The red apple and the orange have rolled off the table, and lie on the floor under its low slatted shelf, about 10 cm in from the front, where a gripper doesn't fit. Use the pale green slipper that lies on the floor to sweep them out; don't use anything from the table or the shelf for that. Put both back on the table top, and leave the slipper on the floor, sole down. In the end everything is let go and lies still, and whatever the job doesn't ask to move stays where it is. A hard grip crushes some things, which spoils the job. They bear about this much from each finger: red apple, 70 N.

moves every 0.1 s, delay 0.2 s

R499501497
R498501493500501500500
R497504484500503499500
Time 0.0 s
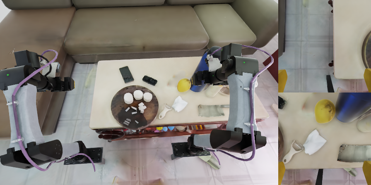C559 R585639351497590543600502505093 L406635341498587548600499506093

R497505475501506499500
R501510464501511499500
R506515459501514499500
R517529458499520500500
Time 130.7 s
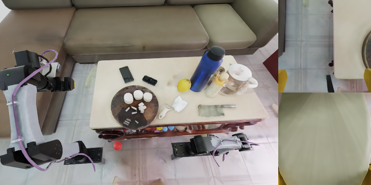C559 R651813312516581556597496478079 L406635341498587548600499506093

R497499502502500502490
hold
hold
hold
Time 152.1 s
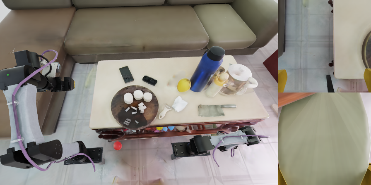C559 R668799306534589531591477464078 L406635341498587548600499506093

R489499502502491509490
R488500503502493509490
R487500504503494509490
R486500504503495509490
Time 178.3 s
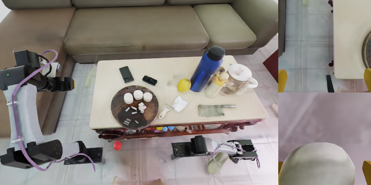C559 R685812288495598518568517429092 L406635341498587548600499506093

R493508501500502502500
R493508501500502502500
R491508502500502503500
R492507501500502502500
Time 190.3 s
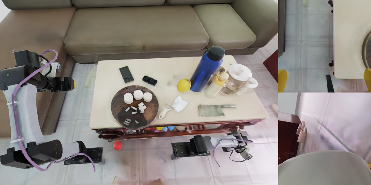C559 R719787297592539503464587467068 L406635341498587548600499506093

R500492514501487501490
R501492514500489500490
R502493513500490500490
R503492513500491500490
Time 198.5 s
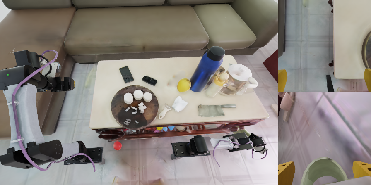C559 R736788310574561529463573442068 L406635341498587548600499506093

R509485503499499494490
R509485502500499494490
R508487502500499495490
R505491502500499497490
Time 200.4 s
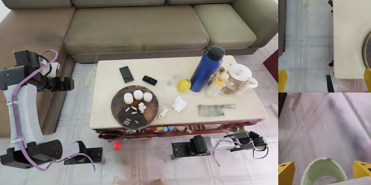C559 R735786315571558539474574438068 L406635341498587548600499506093

R482513509502492508490
R482515507502495509490
R482516506501496509490
R482517504501497508490
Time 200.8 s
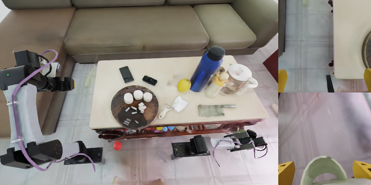C559 R731787319562561550482573434068 L406635341498587548600499506093

R484517502501498508490
R485516502500499507490
R487515501500500506490
R489513500500500505490
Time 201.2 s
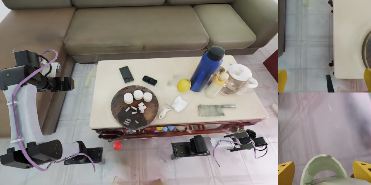C559 R730787321558561553482574435068 L406635341498587548600499506093

R491512499500500504490
R492510499499500504490
R493509499
R494508499
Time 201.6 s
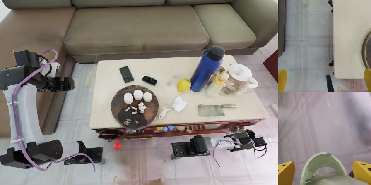C559 R729788321557562554481573435068 L406635341498587548600499506093

R495508499
R496506500
R497505499
R498504499
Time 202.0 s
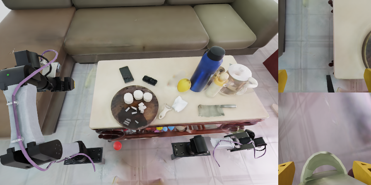C559 R728789321556563554480573435068 L406635341498587548600499506093

R498504500
R499503500
R499503499
R499502499
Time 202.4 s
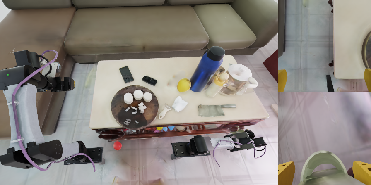C559 R727789321555564554479573435068 L406635341498587548600499506093

R500502499
hold
R506498495500504498490
R511494491500507496490
R519487482500512493490
R527481473501516491490
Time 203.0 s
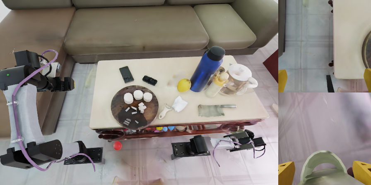C559 R727790321555564553479573435068 L406635341498587548600499506093

R537469460499519485490
R547455448496521479490
R554440431489522470490
R562424413481523464490
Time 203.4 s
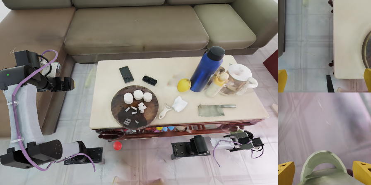C559 R727792319559564550474573437068 L406635341498587548600499506093

R562410395470526459490
R561398384461528454490
R543397392455528455490
R526399406452527456490
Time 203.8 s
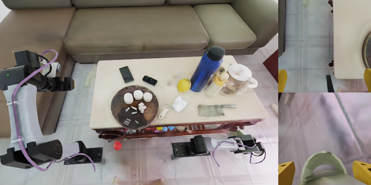C559 R730790308569560541476572435068 L406635341498587548600499506093

R499410426452524464490
R481419437451523470490
R465426450454519479490
R457431460456516486490
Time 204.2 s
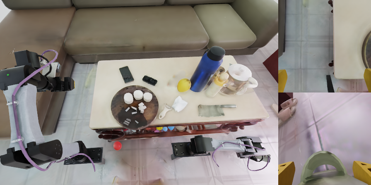C559 R728780285587548507481547414068 L406635341498587548600499506093

R447441470463516495490
R443450477470518501490
R444459470479527500490
R446467460485534498490
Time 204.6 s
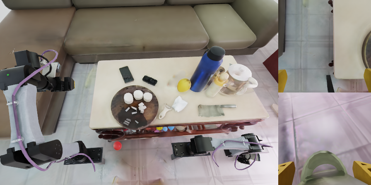C559 R705776278586549484476511404068 L406635341498587548600499506093

R456468452490540492490
R461467449493543489490
R471464454494540485490
R478463459495537483490
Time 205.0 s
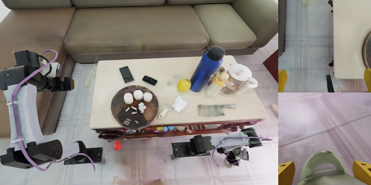C559 R684776272574553459456492411068 L406635341498587548600499506093

R489463468495530481490
R497462475496526480490
R505461480496520479490
R508463484497516480490
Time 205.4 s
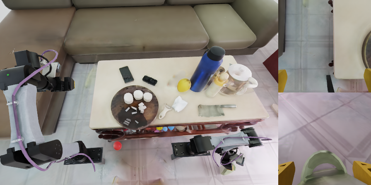C559 R673775262560551438434488426068 L406635341498587548600499506093

R511464487497513482490
R512465489497511483490
R513466490497510483490
R514466490498509484490
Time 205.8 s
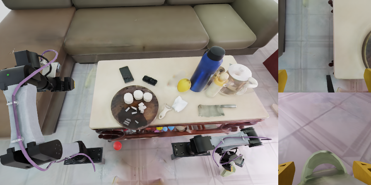C559 R671774260557548433428489431068 L406635341498587548600499506093

R514466491498509484490
R515468492498508484490
R517470493498506485490
R516475495499504487490
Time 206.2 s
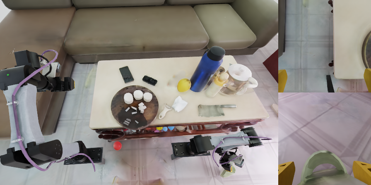C559 R671773259555546431426490434068 L406635341498587548600499506093

R511483497500503491490
R506491499500501494490
R502497500
hold
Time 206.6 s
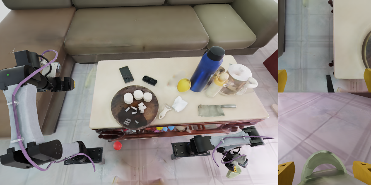C559 R675766258557539428422498437068 L406635341498587548600499506093

R499503500
R498504500
R498504500
R497504501
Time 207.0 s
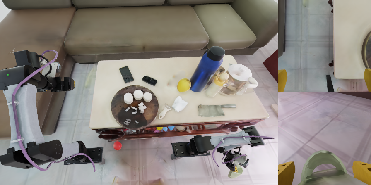C559 R676765258558537427422500438068 L406635341498587548600499506093

R498504501
R498504501
R498504500
R498504500
R496503496498502500490
R494501492496504499490
R485505484494508498490
R475510475492513498490
R462525467491519500490
R452535463492523503490
R465530475495522501490
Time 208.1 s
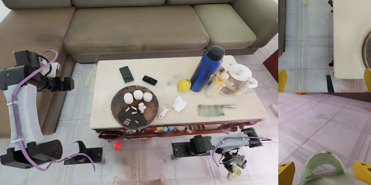C559 R672767254554534423418499442067 L406635341498587548600499506093

R479521487497520499490
R487516499499517500490
R484517504500515502490
R477518508501512507490
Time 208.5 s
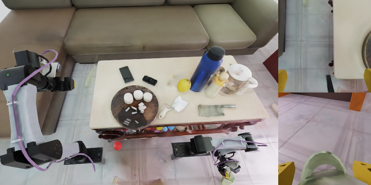C559 R664775247538530413409498459067 L406635341498587548600499506093

R475517509501511509490
R477518511504508511490
R478522513506506514490
R475526516510506517490
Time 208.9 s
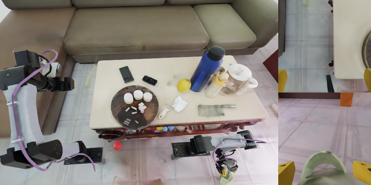C559 R662778248530529409405504470067 L406635341498587548600499506093

R474529519513505519490
R469531522517507521490
R465535527523508523490
R466540535530511522490
